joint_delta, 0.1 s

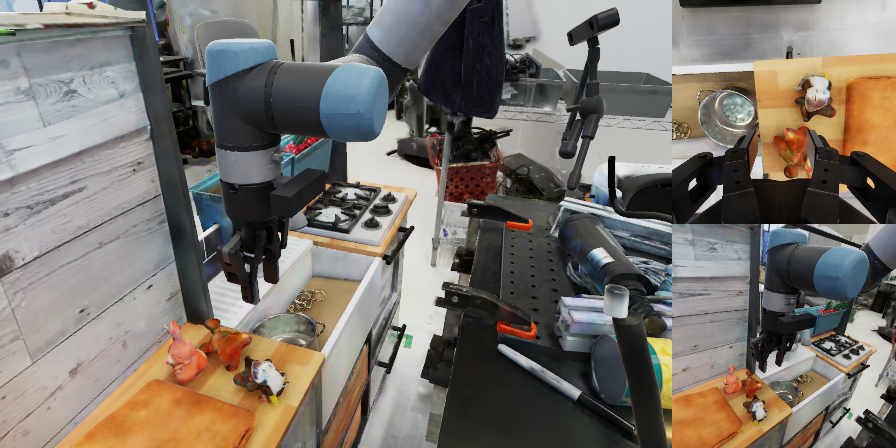R joints -178 -51 104 -143 -90 182, 600 155 251, 0 0 -100, 0 100 0, 44. Camera 312 572 587, 35 -82 -45, -92 -39 0

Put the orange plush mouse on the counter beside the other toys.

done
